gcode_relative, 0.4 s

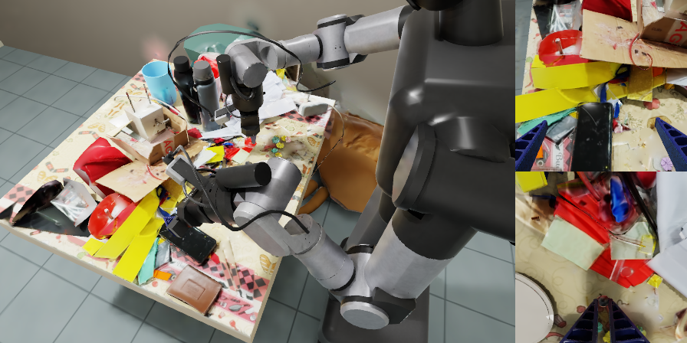R 407 -132 50, 1 0 -100, 41 -91 1, 12. L 439 219 179, 80 -12 -59, -15 -99 0, 103. Camera 144 491 746, 23 -57 -79, -93 -36 -1

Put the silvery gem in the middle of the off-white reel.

T1 G91 G1 X-54.6 Y64.7 Z-2.1 A0.0 B0.1 C0.1 S5.8
T2 G91 G1 X0.0 Y0.0 Z0.0 A0.0 B0.0 C0.0 S102.8
